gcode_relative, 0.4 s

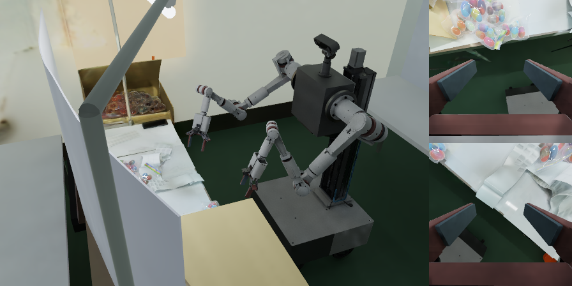R 700 -137 142, 34 29 -90, 65 -76 0, 78. L 597 286 166, 34 -5 -94, -15 -99 0, 78. Base. Camera 1159 1466 1320, -28 -78 -56, -94 33 0

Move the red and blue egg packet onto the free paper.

M100 (base) 20.7 -1.1 0.0
